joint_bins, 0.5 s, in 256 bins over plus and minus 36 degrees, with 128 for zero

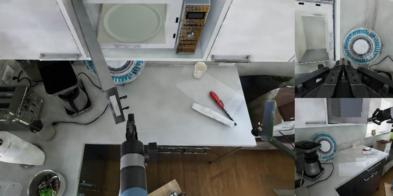R joints -213 -132 125 -153 -53 78, 426 59 562, 96 9 -27, -27 -2 -96, 1. Camera 176 0 1220, 46 0 -89, 1 -100 0

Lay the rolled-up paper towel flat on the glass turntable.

118 123 127 138 128 125 0
